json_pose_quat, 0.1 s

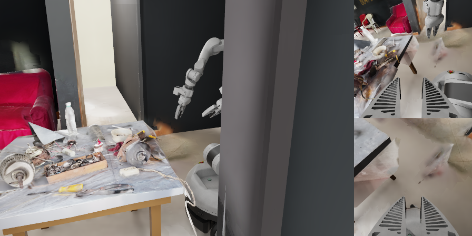R 312 -311 37, 22 -26 -94, -77 -64 0, 39. L 267 108 182, 47 -61 -64, -88 -35 -31, 56. Base. Camera 985 1709 800, -29 -89 -34, -95 31 0
{"right": {"position": [0.312, -0.311, 0.037], "rotation": [0.072, 0.892, -0.417, 0.158], "gripper": 0.039}, "left": {"position": [0.267, 0.108, 0.182], "rotation": [0.104, 0.711, -0.562, 0.410], "gripper": 0.056}, "base": [0.000, 0.000, 0.000]}

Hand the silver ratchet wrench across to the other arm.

{"left": {"rotation": [0.103, 0.712, -0.561, 0.410]}, "base": [0.009, 0.000, 0.000]}
